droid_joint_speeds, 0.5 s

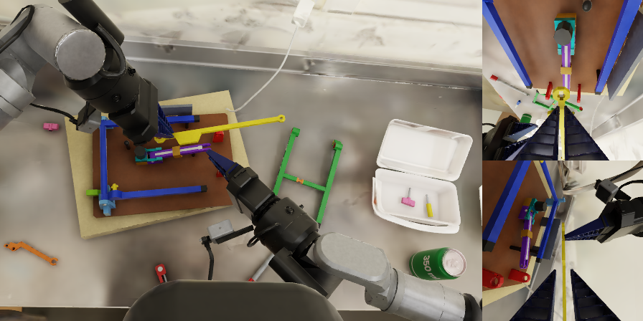R joints -26 -63 55 -135 22 30 -114, 387 -29 182, 66 69 -29, 13 27 95, 22. L joints -73 46 -46 -74 99 84 -48, 437 54 165, -9 -45 -89, 98 10 -15, 9. Camera 142 10 878, 32 -13 -94, 1 -99 14

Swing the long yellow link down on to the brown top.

[0.00, 0.00, 0.00, 0.00, 0.00, 0.00, 0.00, 0.77, -0.02, -0.03, -0.01, 0.01, -0.01, -0.01, -0.02, 1.00]
